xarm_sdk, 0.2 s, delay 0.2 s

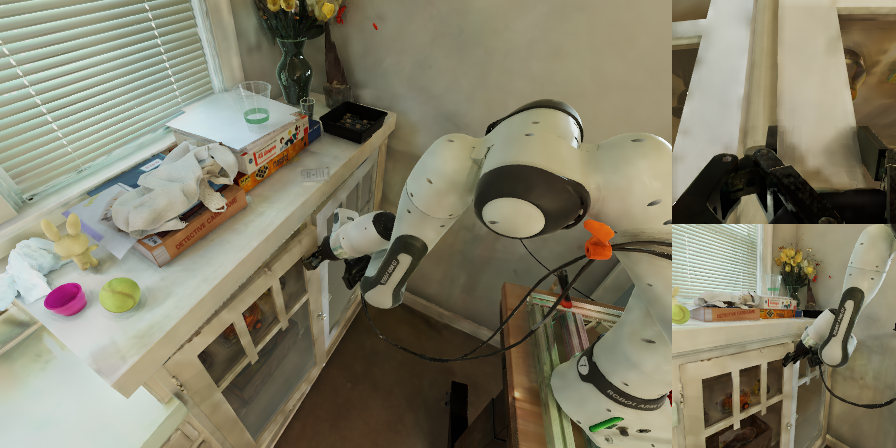R 681 -196 187, 62 -23 -75, 34 94 -1, 61. Camera 427 396 932, 21 -69 -69, -96 -29 0
arm.set_servo_cartesian([681.0, -195.5, 186.5, -179.5, 41.4, 160.7])
arm.set_gripper_position(590)

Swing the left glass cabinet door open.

arm.set_servo_cartesian([615.4, -166.3, 189.2, -180.0, 37.5, 151.4])
arm.set_gripper_position(200)
